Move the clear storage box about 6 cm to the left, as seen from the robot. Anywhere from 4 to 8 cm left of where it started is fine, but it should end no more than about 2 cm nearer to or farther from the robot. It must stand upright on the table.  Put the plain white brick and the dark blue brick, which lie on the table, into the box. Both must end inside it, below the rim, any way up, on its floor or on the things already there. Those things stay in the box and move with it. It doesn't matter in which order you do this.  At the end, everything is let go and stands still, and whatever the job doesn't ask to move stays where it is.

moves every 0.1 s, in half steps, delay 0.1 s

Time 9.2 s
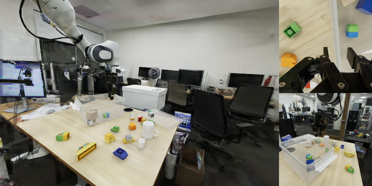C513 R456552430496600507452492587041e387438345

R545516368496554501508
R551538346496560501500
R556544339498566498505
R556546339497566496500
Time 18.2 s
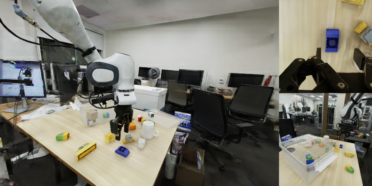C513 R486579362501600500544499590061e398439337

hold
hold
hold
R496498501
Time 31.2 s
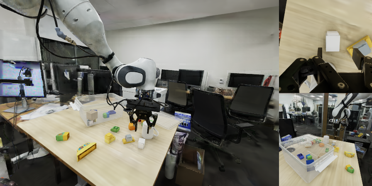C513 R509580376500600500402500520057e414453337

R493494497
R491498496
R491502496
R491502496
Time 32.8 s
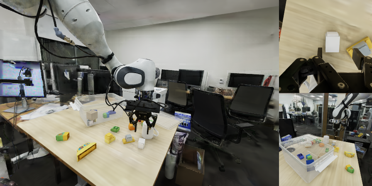C513 R508584375501600500402501519057e415454338

R523586506
R524572510
R525562512
R525554512
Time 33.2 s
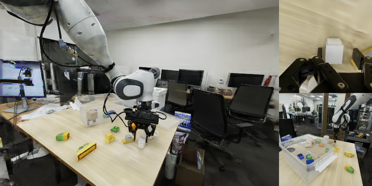C513 R508594375501600500402501518057e419459339

R525550512504500497500
R524538510504500497460
R526528509504500497460
R526522509503498495460
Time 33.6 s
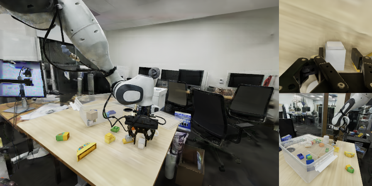C513 R508598375500600500402500519043e421461340

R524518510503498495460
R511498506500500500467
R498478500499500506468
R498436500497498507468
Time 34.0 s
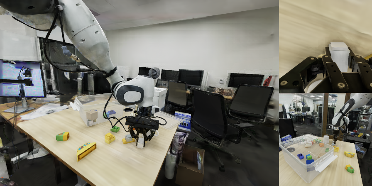C513 R508598375500600500402500518032e420461339

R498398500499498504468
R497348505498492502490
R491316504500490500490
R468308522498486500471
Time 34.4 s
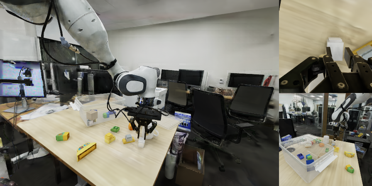C513 R509582376498600501401498516021e415454337

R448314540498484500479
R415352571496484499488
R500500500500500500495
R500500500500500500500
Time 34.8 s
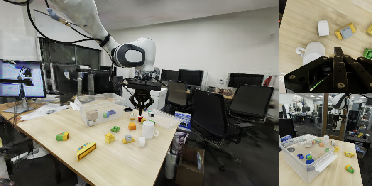C513 R503557386498600503400498509000e407445335

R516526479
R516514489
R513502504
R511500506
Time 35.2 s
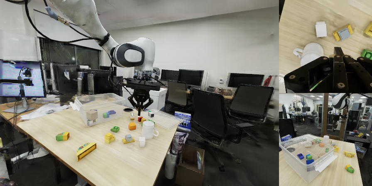C513 R504560382497600502401497511000e407445334

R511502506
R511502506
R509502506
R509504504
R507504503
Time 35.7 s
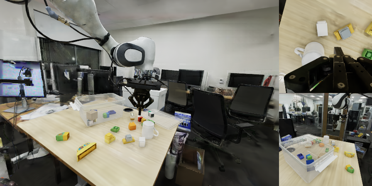C513 R504559383498600503401497510000e407445334

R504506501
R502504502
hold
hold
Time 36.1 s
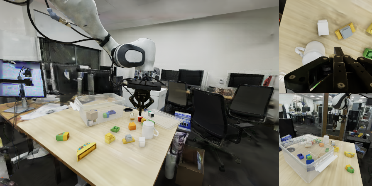C513 R505560383498600503401497510000e407445335

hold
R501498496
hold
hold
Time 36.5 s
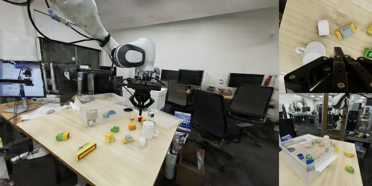C513 R505560383498600503401498511000e407445335

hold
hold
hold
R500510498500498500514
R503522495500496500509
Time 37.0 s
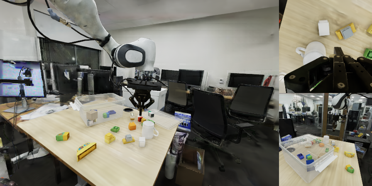C513 R505560383498600503401498511003e408446335

R510554488498490498529
R519582482498486498520
R522596478495484497538
R522598476495482497528
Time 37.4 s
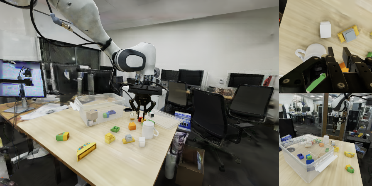C513 R507568382498600502400498506033e410448336

R521576480495486497524
R517554483495488497515
R516526487498490498505
R513508492498492498500
